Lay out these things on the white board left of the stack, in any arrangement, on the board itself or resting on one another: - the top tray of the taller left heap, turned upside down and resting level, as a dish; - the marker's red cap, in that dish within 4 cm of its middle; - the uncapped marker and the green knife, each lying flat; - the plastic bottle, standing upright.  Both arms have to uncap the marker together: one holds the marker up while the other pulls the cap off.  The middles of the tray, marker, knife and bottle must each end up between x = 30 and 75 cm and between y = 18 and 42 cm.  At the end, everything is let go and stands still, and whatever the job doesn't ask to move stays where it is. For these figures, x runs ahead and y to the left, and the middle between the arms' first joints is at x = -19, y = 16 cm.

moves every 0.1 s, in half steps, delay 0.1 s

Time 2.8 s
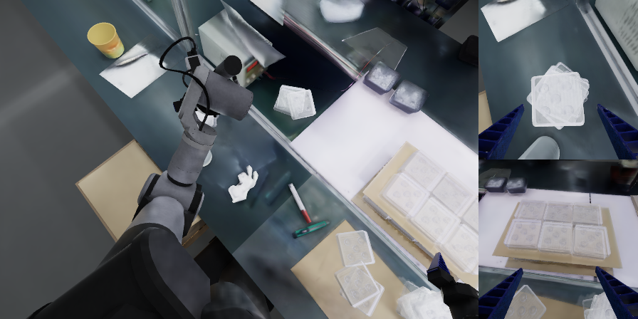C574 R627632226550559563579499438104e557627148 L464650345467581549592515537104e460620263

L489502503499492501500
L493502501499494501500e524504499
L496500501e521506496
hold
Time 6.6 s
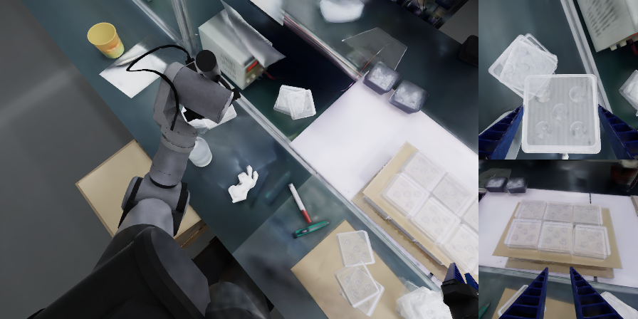C574 R627632226550559563579499438032e568623135 L480648337501589545591481537101e451619262

L560486473495508483490
L563484473493508481490e490488513
L563484473493510481490e490488513
L560484473493508481490
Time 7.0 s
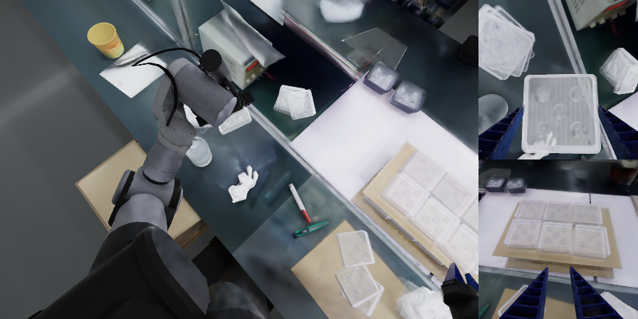C574 R627632226550559563579499438032e568622135 L493646331516590540590470533101e448616264

L561484472493508481490
L564484472492508480490e497494508
L563484473492508480490e487488510
L559486474495508483490
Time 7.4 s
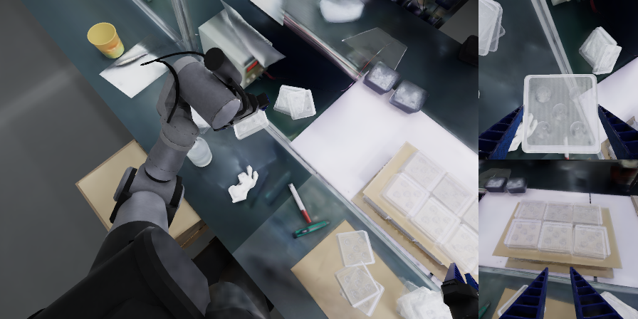C574 R627632226550559563579499438032e568622135 L506642325531589533586459530101e449616265

L561486472493508481490
L566484470493508479490e496494507
L563484473493508479490e487488510
L557488473495510483490
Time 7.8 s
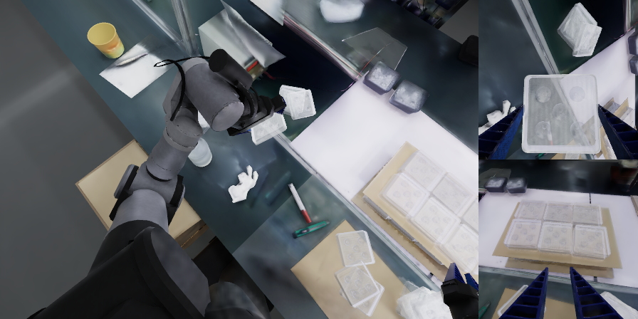C574 R627632226550559563579499438032e568622135 L519639320546585527581448527101e449615266

L561486472493508481490
L566484470492508480490e501496507
L564486472492508480490e497494508
L559490472492508483490
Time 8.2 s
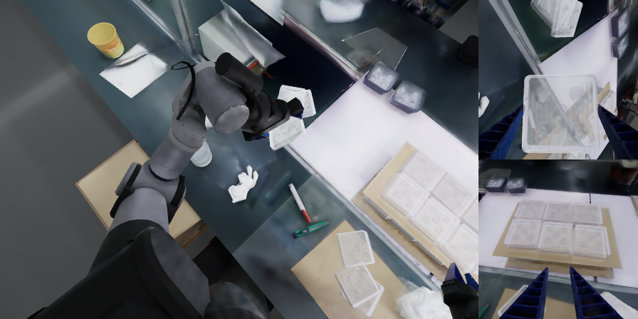C574 R627632226550559563579499438032e568622135 L532636315559578520574438525101e450615267

L562488469491508481490
L563484470492508480490
L563486470492508480490
L563486470492508480490
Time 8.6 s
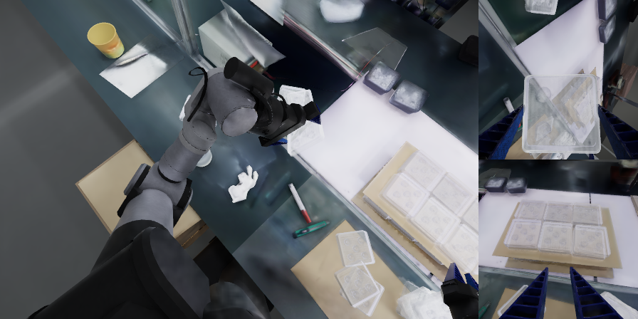C574 R627632226550559563579499438032e568622135 L543633310569572514567431525101e453617266

L564484472493510481490
L564484472493510481490
L564484469492508480490
L563486470492508480490
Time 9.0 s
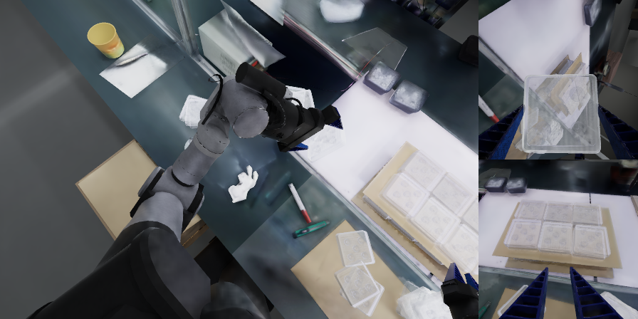C574 R627632226550559563579499438032e568622135 L558630303580560505557422525101e460620264

L537492481495506489490
L531494484496504490490
L537492481496504487490
L540490478493506487490
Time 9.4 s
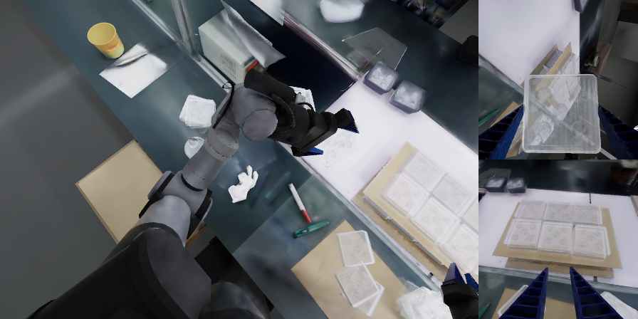C574 R627632226550559563579499438032e568622135 L566628300585552500550417526101e465621262

L523494489496504493490
L519496491497502494490
L520496489497502494490e498498504
L521494488497504494490e497496508
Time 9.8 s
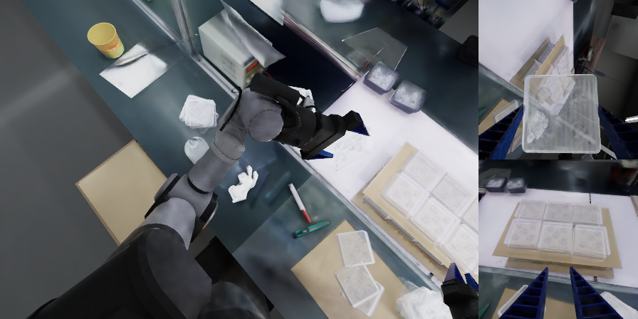C574 R627632226550559563579499438032e568622135 L572626297588547497546415527101e468622261

L514498492
L511498492499502496490
L511496495
L510498493497502497490
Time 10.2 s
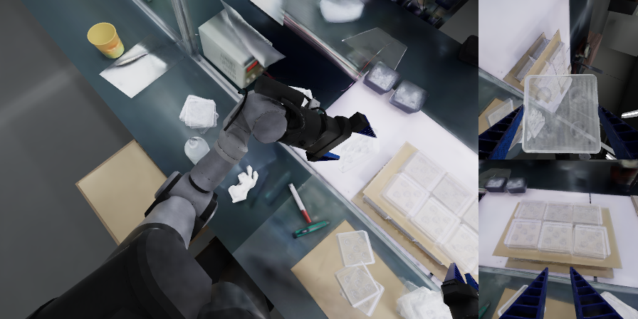C574 R627632226550559563579499438032e568622135 L574626296590544495544414527101e468622262

L513498493
L511498492499502496490
L507498496e491498505
Le490496507
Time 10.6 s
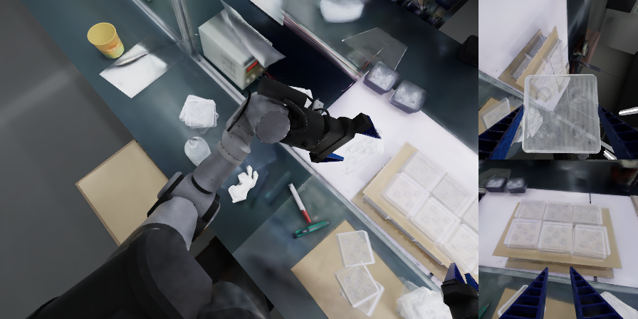C574 R627632226550559563579499438032e568622135 L577625295591542494542413528101e469622261

L499504499
L499502496
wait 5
R485494517505504514500
R472488535512506530500
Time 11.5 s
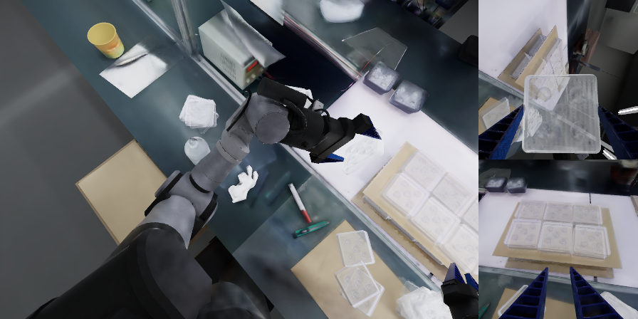C574 R626632226549560563578501438032e568623136 L577625295591541494541413528101e468622262

R468480545516506534500
R471480542515508533500
R469482543515508533500e529490530
R469482543515508533500e534486518
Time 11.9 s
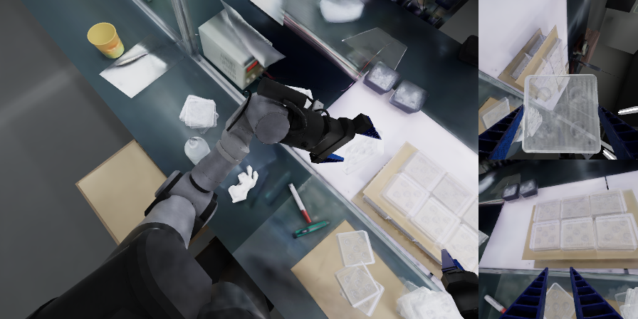C574 R620629233539563567573523436032e570623146 L577625295591541494541413528101e468622262

R469484540513506531500
R467484540515506533500
R468484542515506536500e515492522
R468484542515506536500e522488512
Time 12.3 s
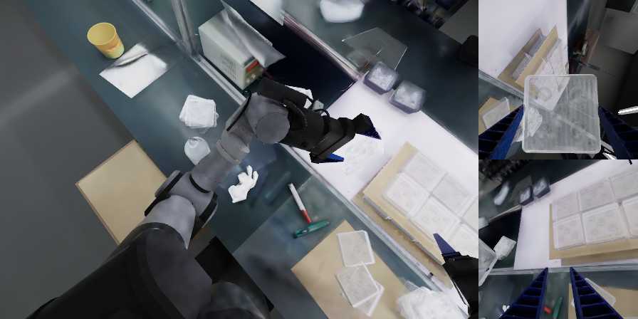C574 R613626242527564572561547436032e574622151 L577625295591541493541413528101e468622262

R471484542513506531500
R468484542515508533500
R468482542515508536500e505496514
R468482542513506534500e513494505
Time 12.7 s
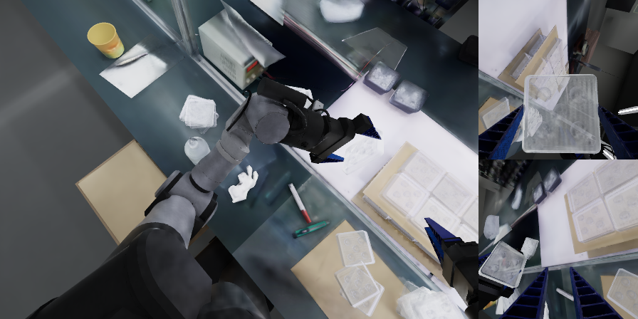C574 R605622251515561578543567440032e576621156 L577625295591541493541413528101e468622262

R468486542513506531500
R467484543515506533500
R467484543515506536500e497500506
R469482543515508536500e503498497
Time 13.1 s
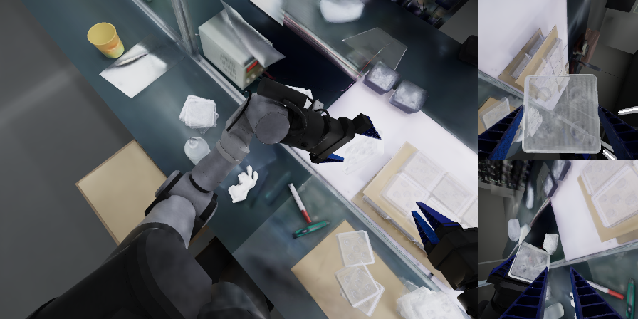C574 R597618261503553585518583447032e575621159 L577625295591541493541413528101e468622262

R467488540512506533500
R465486542515506533500
R465484542516508534500
R467486540515508536500e492504497
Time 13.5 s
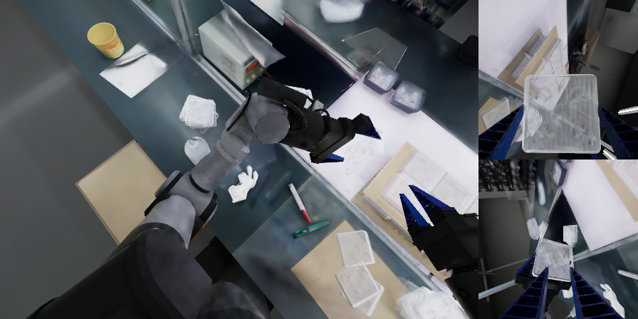C574 R591615270495543590494590456032e572622161 L577625295591541493541413528101e468622262

R469486538512506533500e506500489
R474494531509504524500
R478492526508504520500
R487498515504502513500e512496489
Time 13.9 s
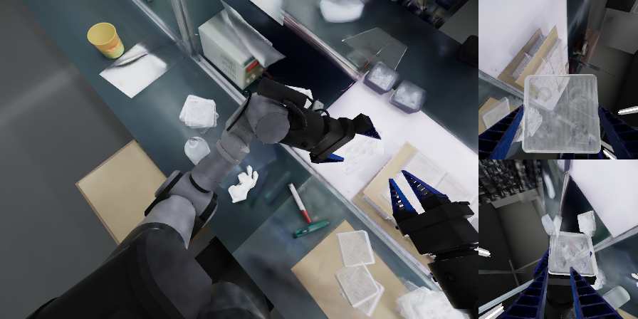C574 R585611277491534594473590465032e570623161 L577625295591541493541413528101e468622262

R491498511504502510500e524494482
R490498513504502510500
R487496512504500510500
R491498511503500509500e517494489
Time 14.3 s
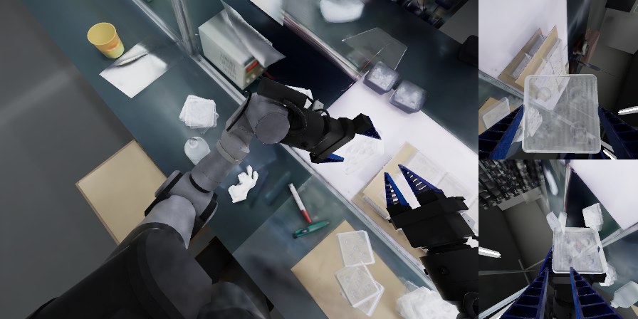C574 R583610279490530595466589469032e571622159 L577625295591541493541413528101e468622262

R493498510503502509500e527492482
R491500508503502506500
R490498510503500506500
R493498510501502507500e513494493
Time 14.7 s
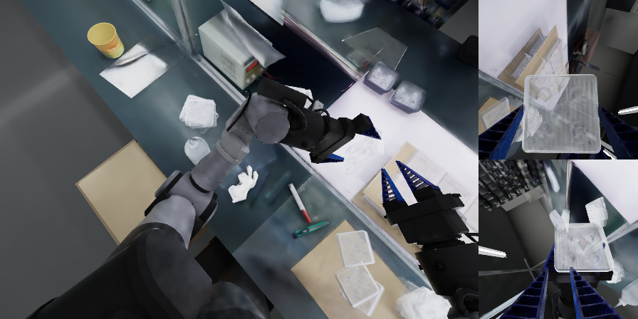C574 R581610281489527596460587471032e574621158 L577625295591541493541413528101e468622262

R497498506e517494492
hold
hold
hold
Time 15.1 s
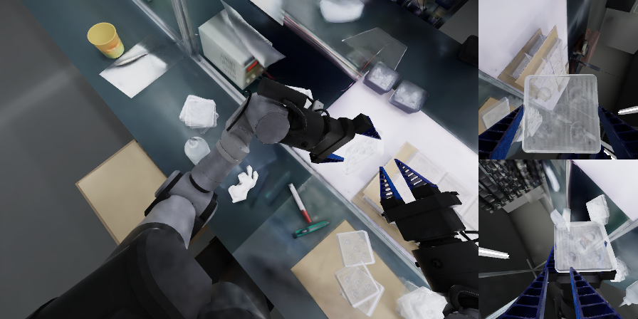C574 R581610282490526596458586472032e575621158 L577625295591541493541413528101e468622262

R497502517
R495504530
R495504527
R498504521500500500491e524486505
R500504520501500499491e530484502
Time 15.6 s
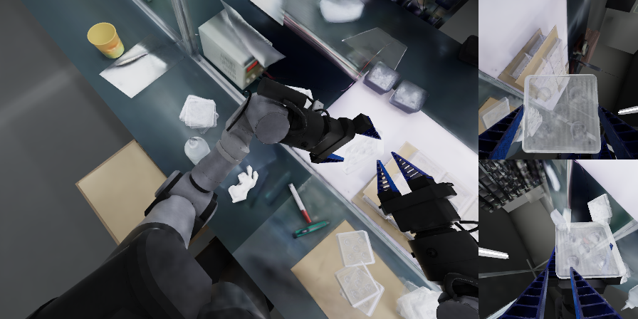C574 R580610287490526596458586472031e576620161 L577625295591541493541413528101e468622262

R498508518500498497495
R497506514
R500504511
R500502508
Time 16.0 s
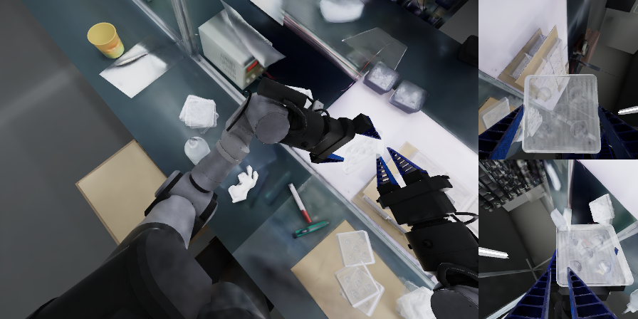C574 R580611290489526596459587472024e579618161 L577625295591541493541413528101e468622262

R498502510e516490502
R498502513e518488502
R498506510
R501504504499500501475
